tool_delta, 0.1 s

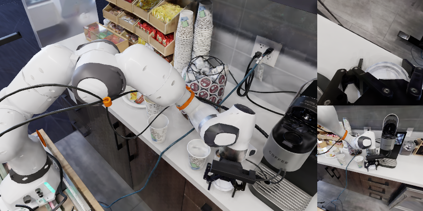R 228 855 435, -11 94 -32, -95 0 32, 82. Camera 863, 0 69 72, 100 0 0

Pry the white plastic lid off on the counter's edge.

R500502500500500500490
